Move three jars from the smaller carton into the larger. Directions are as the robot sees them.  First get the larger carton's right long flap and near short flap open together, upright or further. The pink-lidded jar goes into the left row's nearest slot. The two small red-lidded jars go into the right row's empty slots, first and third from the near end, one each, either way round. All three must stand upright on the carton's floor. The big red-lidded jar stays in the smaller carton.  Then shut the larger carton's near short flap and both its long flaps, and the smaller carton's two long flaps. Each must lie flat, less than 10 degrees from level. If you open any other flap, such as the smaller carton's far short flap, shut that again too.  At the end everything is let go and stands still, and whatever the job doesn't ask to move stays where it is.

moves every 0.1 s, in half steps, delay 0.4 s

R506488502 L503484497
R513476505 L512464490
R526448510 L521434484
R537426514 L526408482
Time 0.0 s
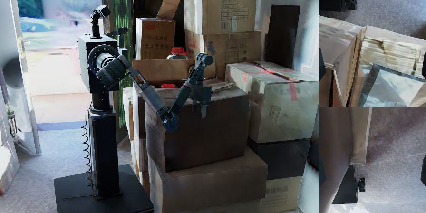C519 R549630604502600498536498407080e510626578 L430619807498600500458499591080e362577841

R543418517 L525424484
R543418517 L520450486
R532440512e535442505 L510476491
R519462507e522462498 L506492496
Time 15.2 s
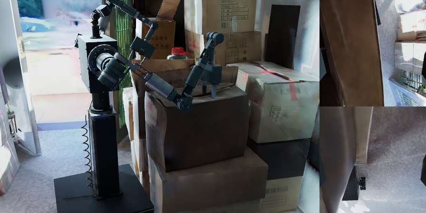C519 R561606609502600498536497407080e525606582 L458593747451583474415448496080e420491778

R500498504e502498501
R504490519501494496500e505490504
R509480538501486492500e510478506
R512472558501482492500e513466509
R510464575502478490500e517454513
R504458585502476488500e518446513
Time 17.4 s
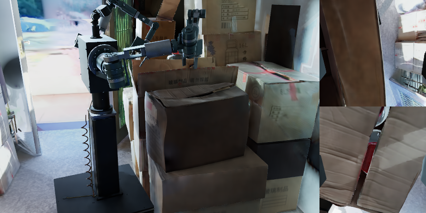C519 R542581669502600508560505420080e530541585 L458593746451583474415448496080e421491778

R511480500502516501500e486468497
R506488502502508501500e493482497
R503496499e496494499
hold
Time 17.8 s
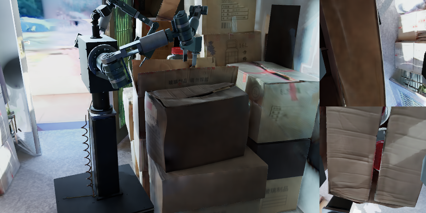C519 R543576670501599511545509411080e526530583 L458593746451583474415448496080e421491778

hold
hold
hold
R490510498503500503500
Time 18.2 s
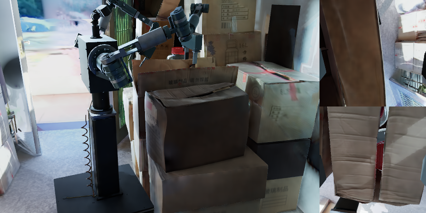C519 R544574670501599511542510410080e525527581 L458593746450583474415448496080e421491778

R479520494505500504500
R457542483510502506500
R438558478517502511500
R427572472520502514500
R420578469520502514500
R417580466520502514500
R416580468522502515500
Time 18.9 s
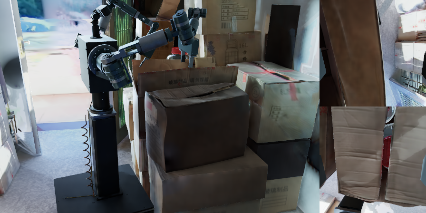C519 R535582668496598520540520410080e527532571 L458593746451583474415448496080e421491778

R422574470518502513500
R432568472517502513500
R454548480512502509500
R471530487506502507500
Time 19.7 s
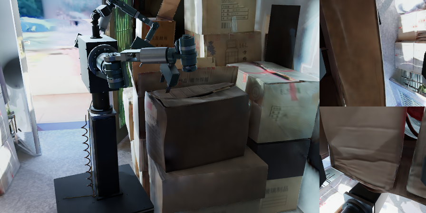C519 R505609659480587546531550419080e526551541 L458593746450583474415448496080e421491778

hold
R500510506
R498520512
R495532518
R494540521498498499500
R494534517
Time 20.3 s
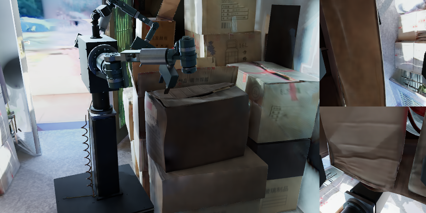C519 R505611658480586546531550419080e526553541 L458593746450583474415448496080e421491778

R493526512
R493524512
R493524512e505494515
R494520510e504492512
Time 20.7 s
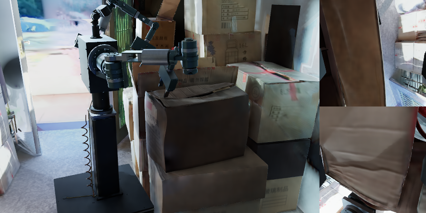C519 R504618662480587545532550419080e528554544 L458593746450583474415448496080e421491778

R495516507
R495514507
R496512505
R497498503
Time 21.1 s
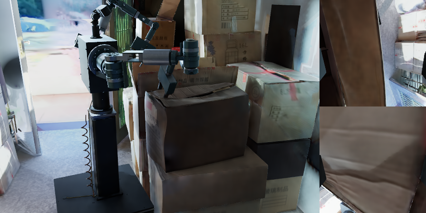C519 R503623665480587545532550419080e529555547 L458593746450583474415448496080e421491778

R499484502
R500474500
R500466500
R499460504e496468500
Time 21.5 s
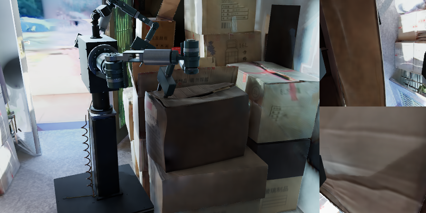C519 R502625666480587545532549419080e530555549 L458593746450583474415448496080e421491778

R498456506e496464505
R498446512
R495438518
R489432534
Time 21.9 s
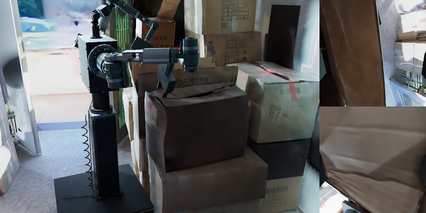C519 R502618666480587545532549419080e529552550 L458593746450583474415448496080e421491778

R483430549
R479434554
R477440553
R475450559
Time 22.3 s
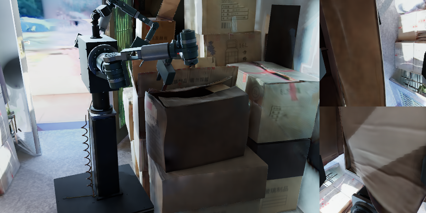C519 R501607669480587545531549418080e529545553 L458593746450583474415448496080e421491778

R475456565
R475468559
R477478553
R482486540
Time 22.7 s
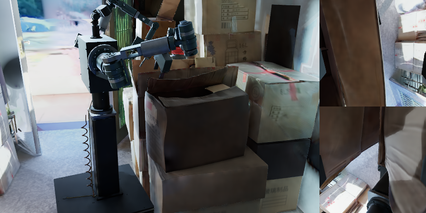C519 R496592682480587545531549419080e529538566 L458593746450583474415448496080e421491778

R487492529
R490496522
R491498518
R506496496
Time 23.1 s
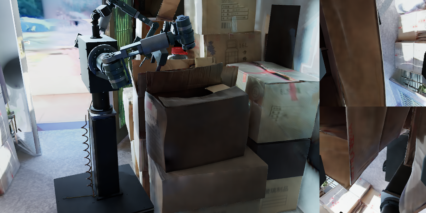C519 R492587693480587545532549419080e528534578 L458593746450583474415448496080e421491778

R519494477
R541488454
R555486435
R545488449
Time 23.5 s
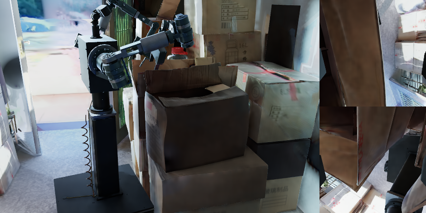C519 R491586696480587545531549419080e528533580 L458593746450583474415448496080e421491778

R533492465
R515496484
R503498497
hold
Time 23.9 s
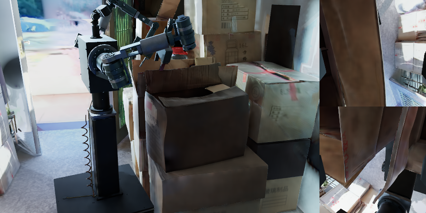C519 R501583685480587545531549419080e529534571 L458593746450583474415448496080e421491778

hold
R513502494497500497500
R526504489492500493500
R555506478483500483500
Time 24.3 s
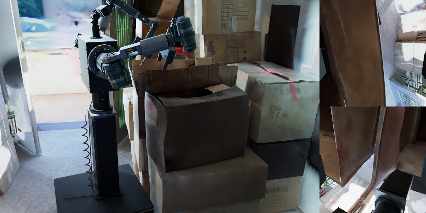C519 R502583683480587545531549419080e528534568 L458593746450583474415448496080e421491778

R581508469477500476500
R597508465471500474500
R606510459468500471500
R602532464462502470500
R596552468456504470500
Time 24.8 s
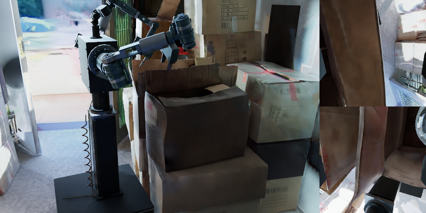C519 R513584679491593535536536414080e527531571 L458593746450583474415448496080e421491778

R576574482452504473500
R559592491448506478500
R544590491455506483500
R532582489463504484500
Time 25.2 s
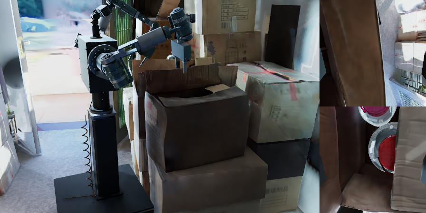C519 R537591670513599506539500408080e524527582 L458593746450583474415448496080e421491778

R520574482474504490500
R512568479481502493500
R510560478485502494500
R509554478487502495500
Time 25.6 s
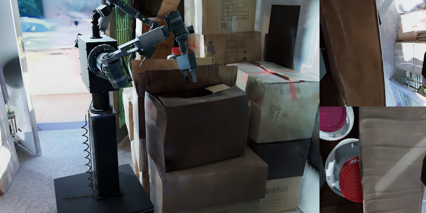C519 R548609667527592472532464412080e522530601 L458593746450583474415448496080e421491778

R509536478493500497500
R508520479
R505500487
R500484496e505502491
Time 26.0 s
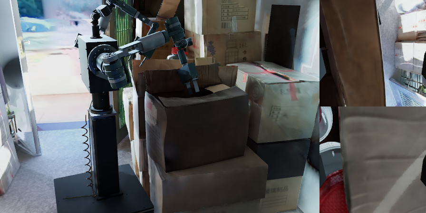C519 R551623662531586460529452417080e522536608 L458593746450583474415448496080e421491778

R500472500e503498493
R499468502
R501460498
R504454495
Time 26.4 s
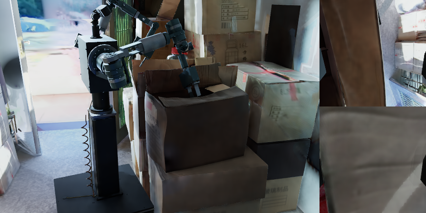C519 R552623659532586459528450418080e523538607 L458593746450583474415448496080e421491778

R507444488
R509436482
R519436462504502500500
R525442445
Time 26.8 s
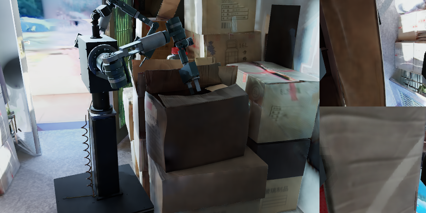C519 R552615659531586459529451418080e523534605 L458593746450583474415448496080e421491778

R530446439515498506500
R530450439526496510500
R534460429528498511500
R534470427527498513500
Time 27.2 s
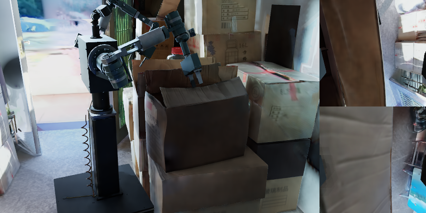C519 R555602651531587461528452417080e523528594 L458593746450583474415448496080e421491778

R536484424527498513500
R536496424528498511500
R536510424527498513500
R535520426529496513500
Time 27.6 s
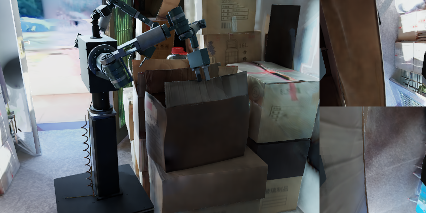C519 R562594637524595480535472410080e524525570 L458593746450583474415448496080e421491778

R532532429529498513500
R532540429527498513500
R526550437525498512500
R523558445527498513500
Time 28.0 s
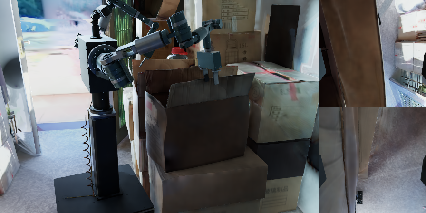C519 R569595622515599502540496408080e522532545 L458593746450583474415448496080e421491778

R519556456524498511500
R513550466518500509500
R509538478513500505500
R506532483509498505500
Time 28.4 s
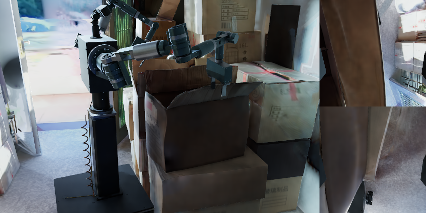C519 R575605609505597524543519412080e517542529 L458593746450583474415448496080e421491778

R504524489507498505500
R503518493506500502500
R500496500
R497476507
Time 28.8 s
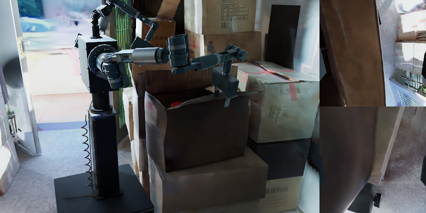C519 R577614604500594534542531415080e515549522 L458593746450583474415448496080e421491778

R494448517
R491430522
R495442519
R496460511
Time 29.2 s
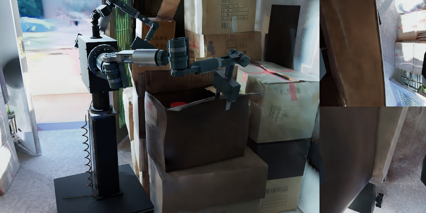C519 R577614604499593536542533416080e515550522 L458593746450583474415448496080e421491778

R498480506
R501496503
hold
hold
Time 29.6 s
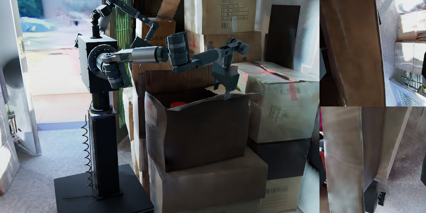C519 R576603607499593536542533416080e515547523 L458593746450583474415448496080e421491778

hold
R497500514500502496500
R496500528500502489500
R490498558500504478500
R487498583501506470500
R482496602499506463500
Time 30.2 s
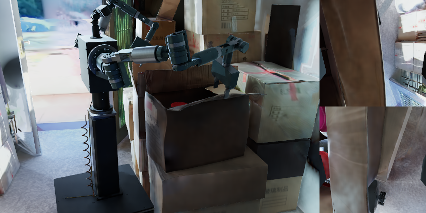C519 R576602609501593536542533415080e515545524 L458593746450583474415448496080e421491778

R480496612499508459500
R478496618499506457500
R478498618499506457500
R478502618499506459500
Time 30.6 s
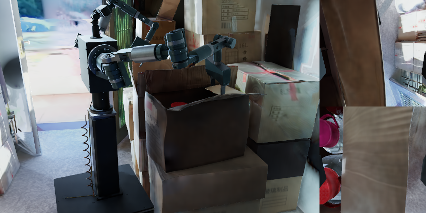C519 R575601625524591535543523413080e516542527 L458593746450583474415448496080e421491778

R479504621498506461500
R493532613497504469500
R505560603498502478500
R519584580499500491500
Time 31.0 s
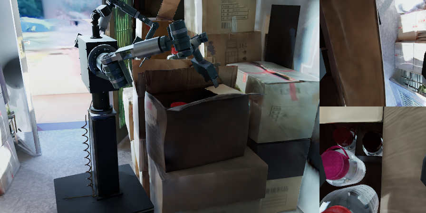C519 R572601651554577532541509409080e522535544 L458593746450583474415448496080e421491778

R528596562
R532584540
R532570529
R532566523
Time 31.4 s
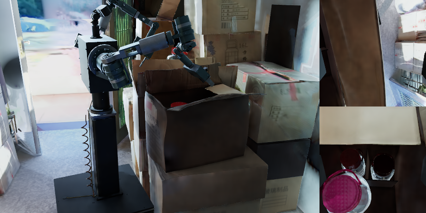C519 R572609671568567531540501408080e528534566 L458593746450583474415448496080e421491778

R534562517
R531546514
R530532511
R526522510
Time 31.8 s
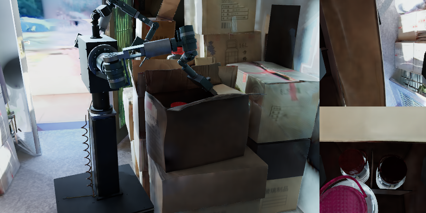C519 R580625679568567530540501408080e532544577 L458593746450583474415448496080e421491778

R522514510
R510496506
R502480501
R500468500
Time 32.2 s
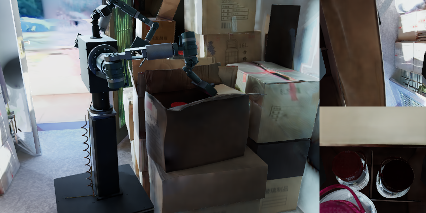C519 R588635682568567530540501408080e533551581 L458593746450583474415448496080e421491778

R500460500
R504452501
R506444502
R517430506
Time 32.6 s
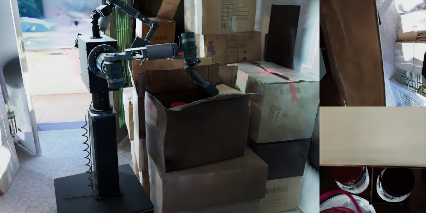C519 R589632683568567530540501408080e533550582 L458593746450583474415448496080e421491778

R527420513
R537418516
R542420518
R553430523
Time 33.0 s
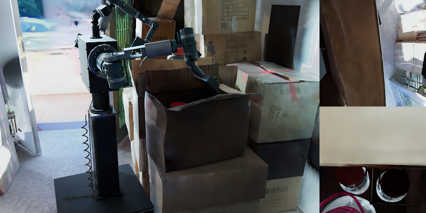C519 R590622683567568530540501408080e532546581 L458593746450583474415448496080e421491778

R558440527
R560458527
R561470530
R546482524
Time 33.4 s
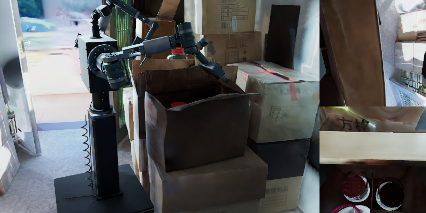C519 R600603687567567530540501408080e530541584 L458593746450583474415448496080e421491778

R532492517
R524496511
R517498511
R499510502500500504500
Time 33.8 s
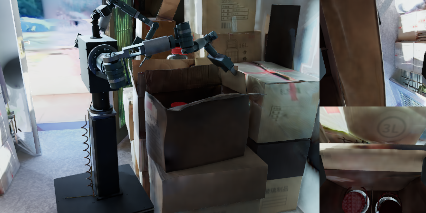C519 R613595692568567530539501408080e529542592 L458593746450583474415448496080e421491778

R480522497503500510500
R457544488506502524500
R439564481510502536500
R425578478511500543500
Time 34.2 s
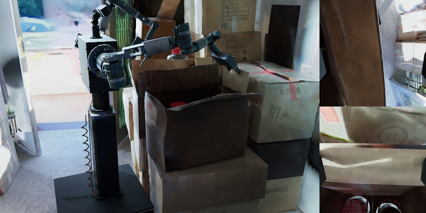C519 R616596695567568530540501408080e529544595 L458593746450583474415448496080e421491778

R421584472510500547500
R418586473512500547500
R418586473512502547500
R426580474509502544500
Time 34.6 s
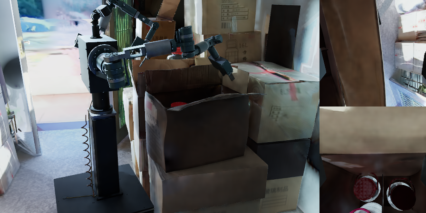C519 R605606692552578534538514409080e531548590 L458593746450583474415448496080e421491778

R434572477508500540500
R453550484507500526500
R472532489504502517500
R487514495502500507500
